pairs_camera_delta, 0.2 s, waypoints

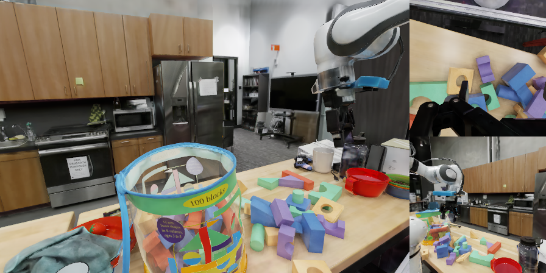R 399 26 563, 14 99 1, -77 12 -63, 88. Camera 461, -4 -97 -24

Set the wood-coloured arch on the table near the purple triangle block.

position x=-51 y=+57 z=-36 rotation rx=+3.5 ry=+12.6 rz=+2.5
